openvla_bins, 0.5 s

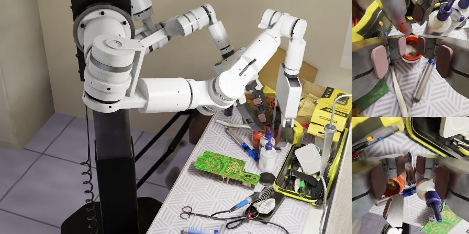R 364 84 2003, -3 79 61, 2 61 -79, 33. L 311 31 2019, 45 87 20, -61 47 -64, 35. Base. Camera 1310, 0 -80 -60

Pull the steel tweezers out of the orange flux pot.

126 131 131 128 127 128 83 128 128 128 128 128 128 86 128 128 128
